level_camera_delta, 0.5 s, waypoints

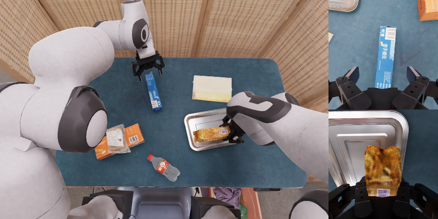R 270 792 190, -35 93 -6, 16 0 -99, 43. L -65 737 449, 14 93 -33, -94 3 -33, 85. Camera 873, 0 93 36, 100 0 0

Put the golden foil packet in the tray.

R503538503500498502499 L490511521497509502501
